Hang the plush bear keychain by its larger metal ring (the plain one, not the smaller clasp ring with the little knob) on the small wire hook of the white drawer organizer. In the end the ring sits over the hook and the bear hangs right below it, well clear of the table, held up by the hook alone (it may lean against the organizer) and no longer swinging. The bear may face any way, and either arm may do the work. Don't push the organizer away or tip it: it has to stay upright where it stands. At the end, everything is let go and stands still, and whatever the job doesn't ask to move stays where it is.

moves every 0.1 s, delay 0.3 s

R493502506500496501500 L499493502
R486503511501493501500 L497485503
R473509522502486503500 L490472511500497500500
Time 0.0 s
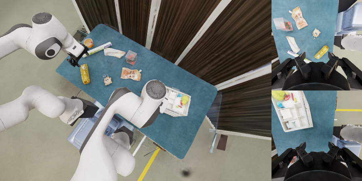C576 R515666277499600500447500415085e450582176 L411665345501600503446503416085e346583244

R466514528502479505500 L484464518499495500500
R462519532502475506500 L478461525499492501500
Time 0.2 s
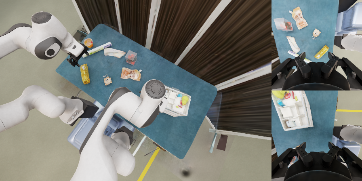C576 R513667278498600500450500413085e451582176 L411663346501600503447503416085e346583244

R464518532502473506500 L478462528499491501500
R465515530501472507500 L477464530499490501500
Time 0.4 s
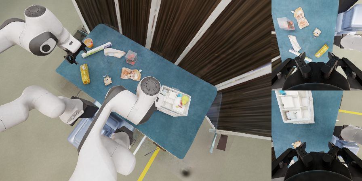C576 R507669282496600501462500408085e454581177 L409657348501600503449504414085e346583244

R466513529500471508500 L476464530498490501500
R468512530499471508500 L476465530498489501500
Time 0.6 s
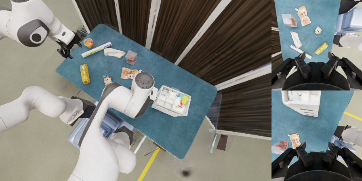C576 R499673289492600501481500402085e458579180 L404649354501600503455503411085e348582245

R468512529499471508500 L477465531499489501500
R469512527498471507500 L476465530499490501500
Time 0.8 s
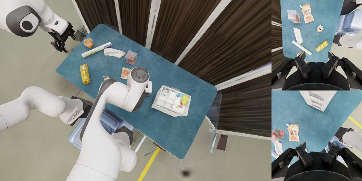C576 R491676294487599499503499400085e463577185 L399641360500600503462503408085e350580248

R469511526497471507500 L475464530499490500500
R470511526495470506500 L477467529499491500500
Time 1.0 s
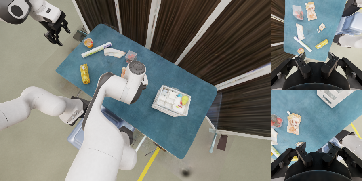C576 R483679300482598495526500403085e467575193 L394634366500600502469502405085e353578253

R470511526495470506500 L479469527499493500500
R471512526494471505500 L487479518499496501500
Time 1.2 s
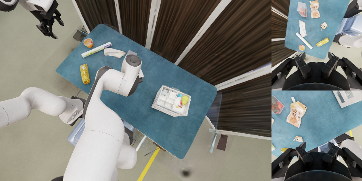C576 R476681305479597489547500412085e469574202 L388626373499600502477502403085e355577258

R471512525494471505500 L492486511
R471513526494470504500 L497495504
